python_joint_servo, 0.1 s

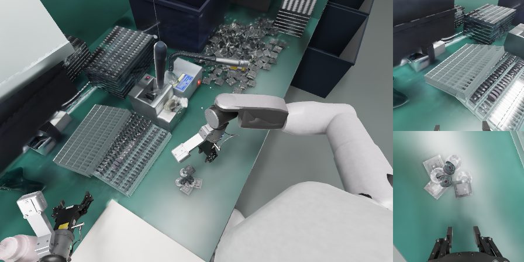R joints 51 45 -65 -105 -14 55 80, 376 -124 87, 3 15 -99, 100 -4 2, 34. L joints 9 19 -19 -117 1 54 -43, 462 305 153, 77 -26 -59, -30 -95 3, 70. Camera 123 88 879, 39 -27 -88, -57 -82 0
right.servo_j([0.884, 0.786, -1.131, -1.836, -0.243, 0.968, 1.388])
right.gripper.move(0.034)
left.servo_j([0.149, 0.332, -0.339, -2.040, 0.015, 0.940, -0.742])
left.gripper.move(0.070)

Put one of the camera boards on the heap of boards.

right.servo_j([1.008, 0.700, -1.261, -1.740, -0.172, 0.928, 1.390])
